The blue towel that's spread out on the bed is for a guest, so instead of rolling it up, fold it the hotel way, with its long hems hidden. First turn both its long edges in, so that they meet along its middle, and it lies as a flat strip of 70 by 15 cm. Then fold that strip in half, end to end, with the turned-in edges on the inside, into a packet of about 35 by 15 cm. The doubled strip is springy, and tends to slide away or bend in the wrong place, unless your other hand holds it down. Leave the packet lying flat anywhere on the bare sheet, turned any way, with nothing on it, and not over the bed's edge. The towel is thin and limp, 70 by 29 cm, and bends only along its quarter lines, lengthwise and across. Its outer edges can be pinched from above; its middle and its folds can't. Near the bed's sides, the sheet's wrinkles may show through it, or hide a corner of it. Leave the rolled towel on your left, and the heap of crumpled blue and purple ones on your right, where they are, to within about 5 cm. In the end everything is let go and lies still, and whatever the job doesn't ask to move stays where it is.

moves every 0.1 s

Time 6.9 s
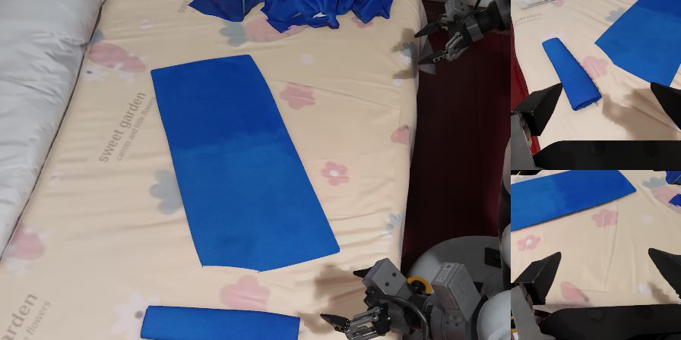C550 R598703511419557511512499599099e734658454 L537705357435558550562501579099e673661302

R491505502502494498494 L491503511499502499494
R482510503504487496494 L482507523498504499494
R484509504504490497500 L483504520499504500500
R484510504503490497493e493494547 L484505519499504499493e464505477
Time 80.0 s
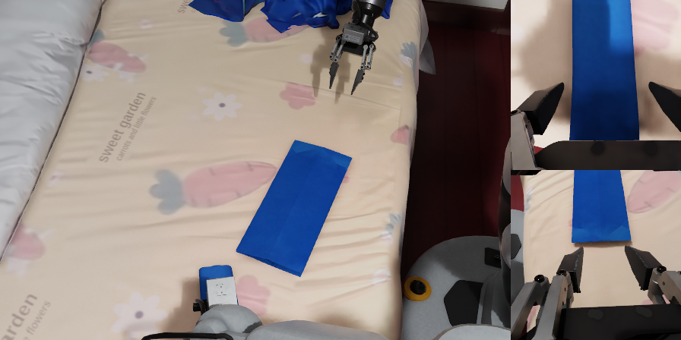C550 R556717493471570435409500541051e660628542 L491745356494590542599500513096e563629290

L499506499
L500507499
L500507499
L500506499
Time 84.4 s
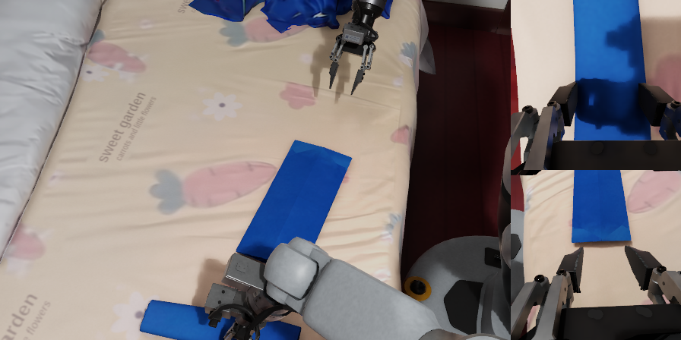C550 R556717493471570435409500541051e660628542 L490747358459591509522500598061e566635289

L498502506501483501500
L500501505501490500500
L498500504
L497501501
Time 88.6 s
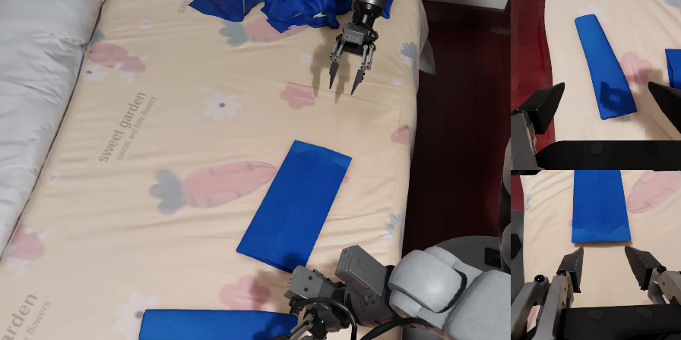C550 R556717493471570435409500541051e660628542 L513713351437574524536500593094e602610271

hold
hold
hold
hold
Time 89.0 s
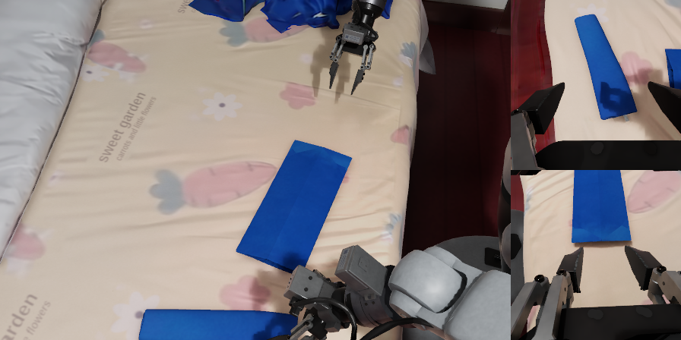C550 R556717493471570435409500541051e660628542 L513713351437574524536500593094e602610271

hold
hold
hold
hold
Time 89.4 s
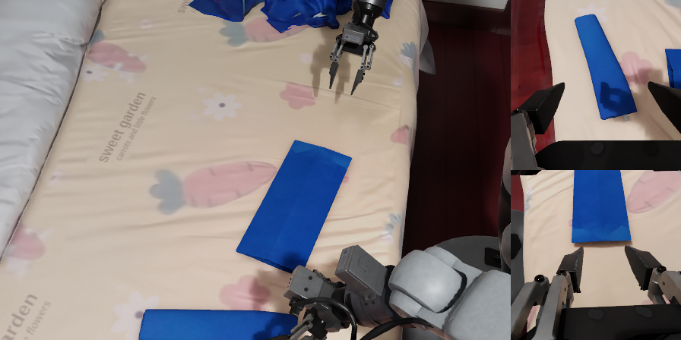C550 R556717493471570435409500541051e660628542 L513713351437574524536500593094e602610271

done
